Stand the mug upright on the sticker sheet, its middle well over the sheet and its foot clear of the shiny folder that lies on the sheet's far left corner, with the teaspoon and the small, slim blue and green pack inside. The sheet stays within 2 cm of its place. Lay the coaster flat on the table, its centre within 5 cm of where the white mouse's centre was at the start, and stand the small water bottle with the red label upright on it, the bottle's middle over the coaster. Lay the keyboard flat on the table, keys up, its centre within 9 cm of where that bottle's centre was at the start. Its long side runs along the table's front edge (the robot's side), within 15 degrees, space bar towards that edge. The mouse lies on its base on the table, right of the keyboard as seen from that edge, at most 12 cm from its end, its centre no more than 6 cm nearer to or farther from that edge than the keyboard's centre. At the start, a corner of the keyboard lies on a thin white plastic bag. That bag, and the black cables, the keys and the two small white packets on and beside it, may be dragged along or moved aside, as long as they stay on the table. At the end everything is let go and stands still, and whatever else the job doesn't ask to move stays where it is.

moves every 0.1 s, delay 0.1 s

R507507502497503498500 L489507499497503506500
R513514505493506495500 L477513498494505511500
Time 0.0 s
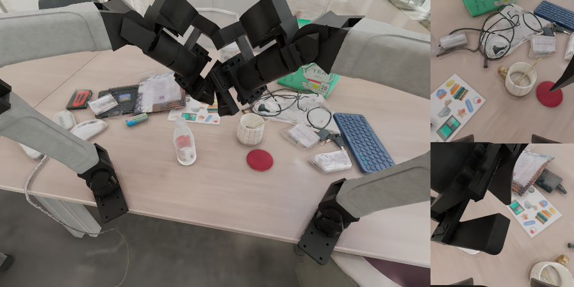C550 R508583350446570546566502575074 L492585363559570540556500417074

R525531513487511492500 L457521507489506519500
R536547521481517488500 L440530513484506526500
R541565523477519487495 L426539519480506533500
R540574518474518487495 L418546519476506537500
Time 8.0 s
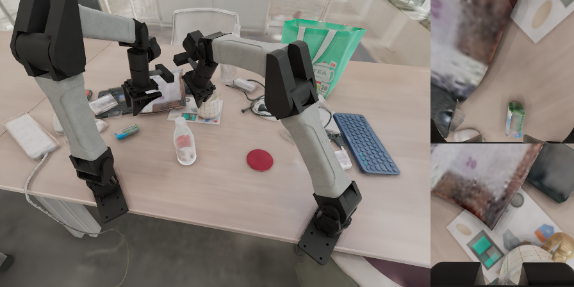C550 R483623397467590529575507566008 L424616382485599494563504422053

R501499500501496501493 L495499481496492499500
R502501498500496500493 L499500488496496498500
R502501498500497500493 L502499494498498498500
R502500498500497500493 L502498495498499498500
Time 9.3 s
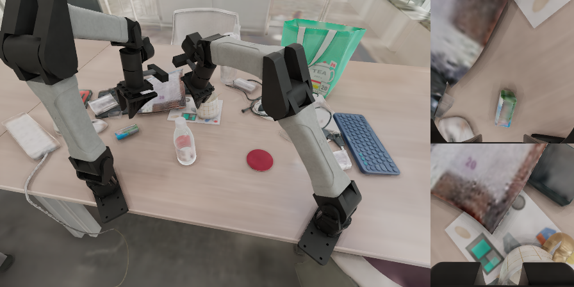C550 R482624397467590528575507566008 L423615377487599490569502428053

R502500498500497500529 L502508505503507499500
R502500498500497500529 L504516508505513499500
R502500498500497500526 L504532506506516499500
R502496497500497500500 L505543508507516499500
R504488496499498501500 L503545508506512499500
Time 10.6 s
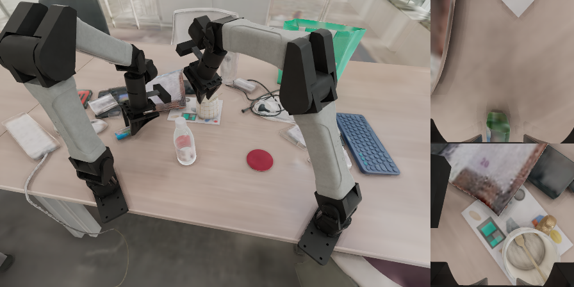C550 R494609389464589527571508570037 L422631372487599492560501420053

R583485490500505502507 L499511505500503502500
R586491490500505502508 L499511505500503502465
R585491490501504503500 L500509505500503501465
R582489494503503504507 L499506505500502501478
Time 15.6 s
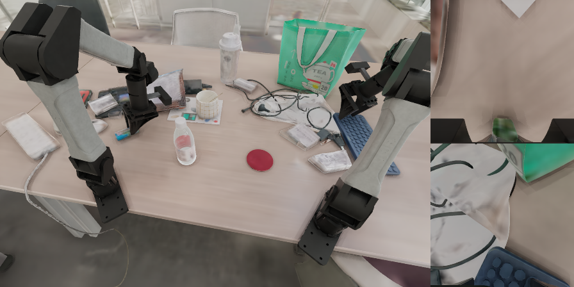C550 R622630391473593526588513545072 L422633372487599491558501419026

R527510455487496484500 L500503503
R538508460487505485500 L500503503
R548507462488514487500 L500503503
R555507460488519487500 L500503503
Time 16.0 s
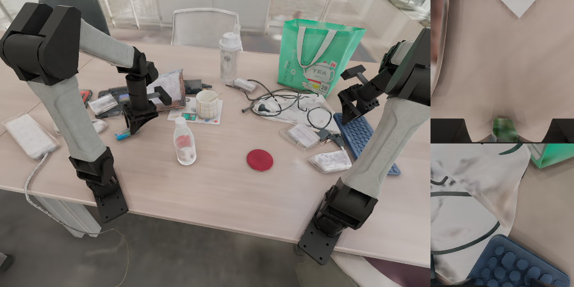C550 R627631386481596522588506548073 L422633372487599491558501419026

R557508460490521489500 L500503503
R548509468493521492500 L500503503
R542510474495520493500 L500503503
R543510475495520493500 L500503503
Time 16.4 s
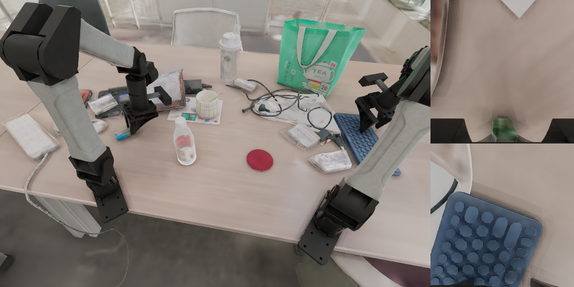C550 R640632376489597520596505528073 L422633372487599491558501419026

R547510472495520493500 L500503503
R551509468495521493500 L500503503
R551510464495520492500 L500503503
R549509462494520492500 L500503503
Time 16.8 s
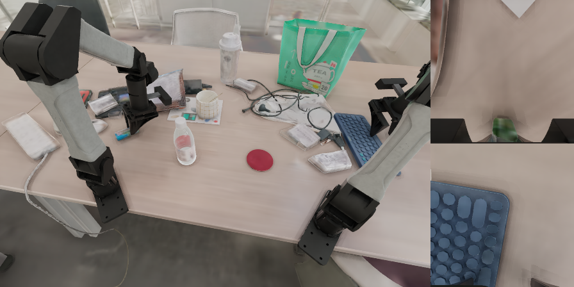C550 R648633371491597521599506511074 L422633372487599491558501419026

R545509463494520493500 L500503503
R543510463494519493500 L500503503
R538509465496520494500 L500503503
R534509464496521495500 L500503503
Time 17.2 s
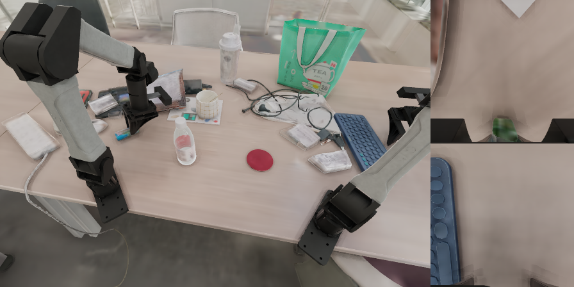C550 R659634361497598519600504493072 L422633372487599491558501419026

R532509461496521496500 L500503503
R531508457495522496500 L500503503
R529510453495523497500 L500503503
R526512451494523497500 L500503503
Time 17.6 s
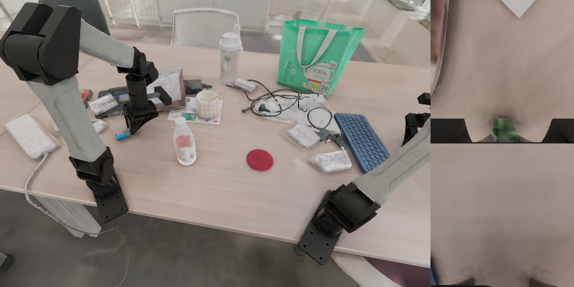C550 R668634351502598520596504473071 L422633372487599491558501419026

R522513451494523498500 L500503503
R519513449494522498500 L500503503
R515512446493522499500 L500503503
R514511439492524499500 L500503503
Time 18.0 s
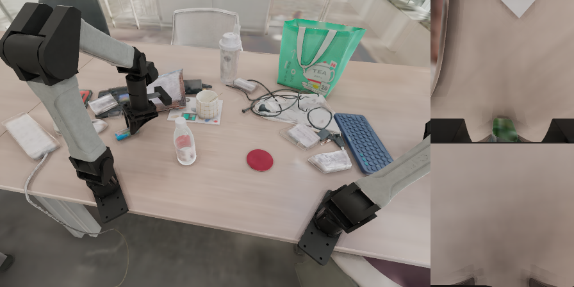C550 R673634343505598521591504459071 L422633372487599491558501419026

R514510432491526499500 L500503503
R513510425490526500500 L500503503
R508500452493519499500 L500503503
R503490484497511498500 L500503503
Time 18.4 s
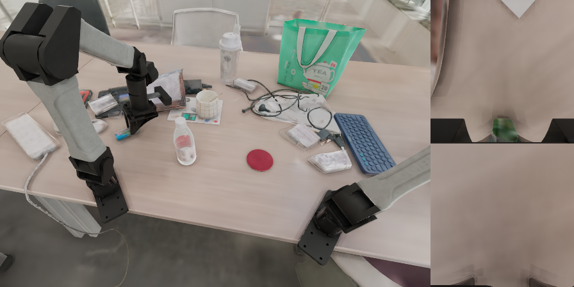C550 R678634333510597522582505443071 L422633372487599491558501419026

R498473502498506498500 L500503503
R495455510498503498500 L500503503
R497457510498502497500 L500503503
R499467506499502496500 L500503503
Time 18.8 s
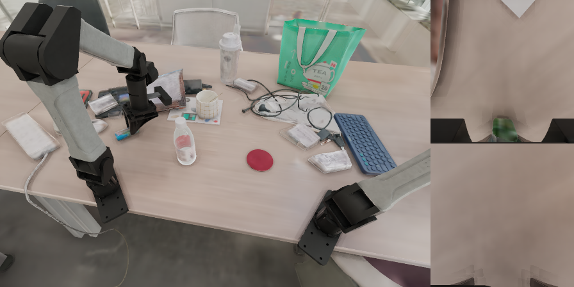C550 R678630331510598520578505438072 L422633372487599491558501419026

R495481500498502497500 L500503503
R495485497498503498500 L500503503
R500500500500500500500 L500503503
L500503503
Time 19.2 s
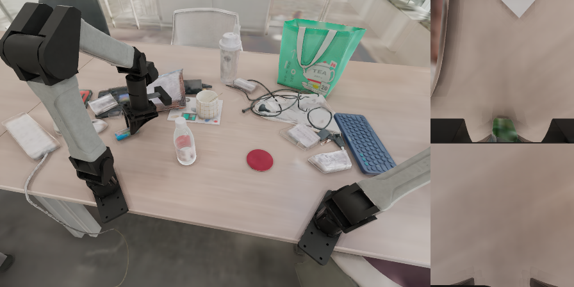C550 R678628332510597520578505438072 L422633372487599491558501419026

L500503503
L500503503
L500503503
L501503503
L501503503
L500503503
L500503503
L500503503
L500503503
L500503503
R498494499499501500500 L500497499499500500490
R496489499 L500490495497500500490
R490481507 L509476497499498495490
R484472515499501498500 L518462501502496490490
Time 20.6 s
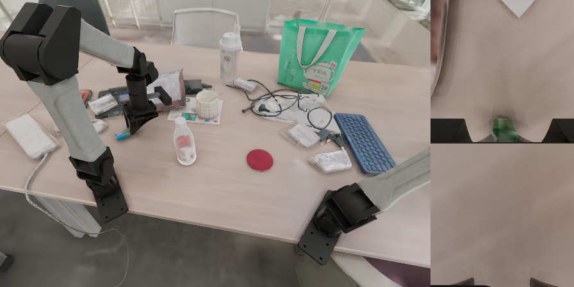C550 R677628332509598520578505438072 L422632372486599491558500419026

R470468531500499495500 L539447515513492479490
R456463543500498493500 L558436527523489470490
R442465551500497492500 L572431532530487462490
R441472554501498491500 L581432533532486458490
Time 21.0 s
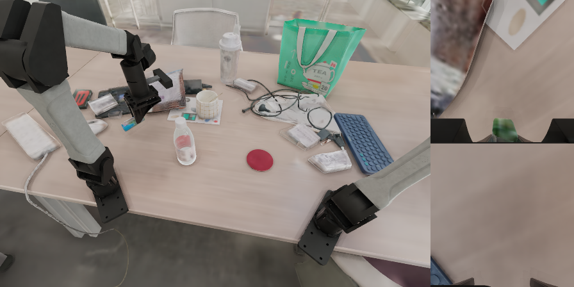C550 R663621343507598518582504442072 L434618380508599509564502423026

R441482553501499491488 L583437533534486457490
R442488550500500492488 L583438537537485457490
R443491550501501492483 L580444536538486458490
R444491550502501491495 L575449532537487459490
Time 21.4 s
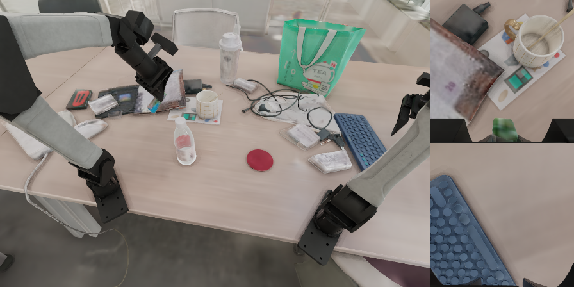C550 R641618360509598516587500450055 L456604389539580546573504431026

R443492550502500491483 L558459526529491468490
R443492550503500492500 L543464522523493475490
R447494547503499492482 L523470516515494485490
R451496544504499493495 L510478508509496491490
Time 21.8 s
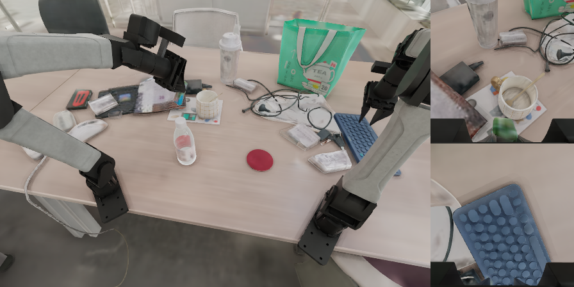C550 R619618376512598515591495458033 L471600394553558562576501435026

R466496535504500494474 L504482502505497494490
R479497529504500496488 L501486499503498496490
R494498520504502496490 L500488498503498496490
R502500511503503497506 L500488498502498497490
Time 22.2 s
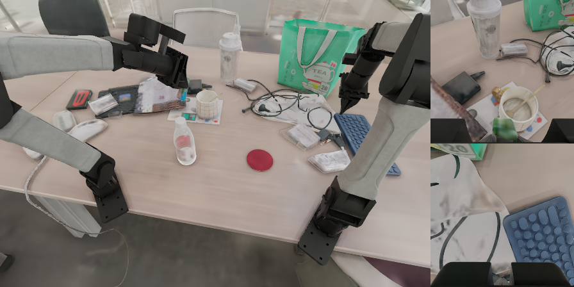C550 R608617384514598517593494464000 L472598395553555564576501435026

R505501506502504497506 L500488498502498497490
R505501506502503498505 L500488498502498497490
R505500506502503498505 L500489498502498497490
R504501506502503498505 L500493499
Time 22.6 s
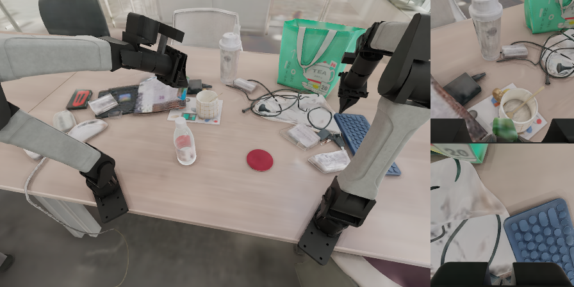C550 R608617384515597517592493463002 L472596395554553565577501436026

R504500507502502498505 L501498499
R503499506502502499505
R502499505502501499505
R501499502502500500505
